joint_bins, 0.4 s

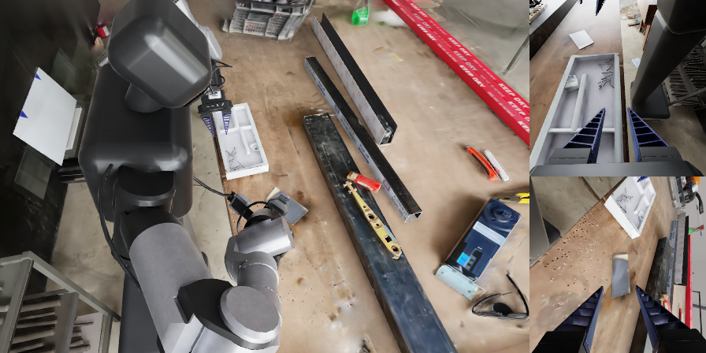R joints -82 -90 103 -143 140 -14 56, 266 -71 84, 19 71 -68, 63 44 64, 60. L joints 12 113 -45 -108 1 -53 65, 147 304 48, 5 -80 -60, -100 -6 -1, 43. Camera 151 -557 871, 11 61 -79, 98 -18 0

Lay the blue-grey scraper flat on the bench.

128 128 128 128 128 128 128 149 127 146 122 123 143 119 137 148
